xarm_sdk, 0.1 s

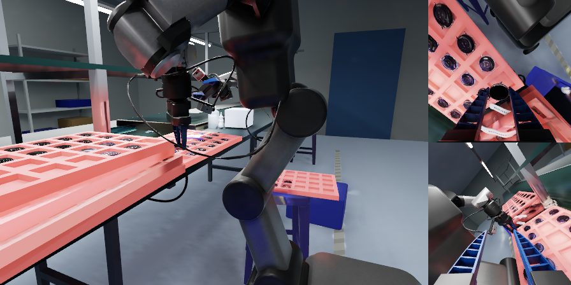R 242 -97 239, 0 100 0, 74 0 -67, 59. L 207 134 65, 2 -11 -99, -72 69 -9, 44. Camera -201 862 245, 36 -91 -21, -93 -37 0
right.set_servo_cartesian([241.9, -96.9, 238.5, -89.6, -48.1, -0.5])
right.set_gripper_position(489)
left.set_servo_cartesian([207.1, 133.8, 64.6, -174.8, -3.7, -133.8])
left.set_gripper_position(363)

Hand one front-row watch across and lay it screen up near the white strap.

right.set_servo_cartesian([241.8, -97.2, 238.3, -89.7, -48.2, -0.4])
right.set_gripper_position(500)
left.set_servo_cartesian([207.3, 138.2, 46.3, -178.4, 0.6, -134.9])
left.set_gripper_position(266)
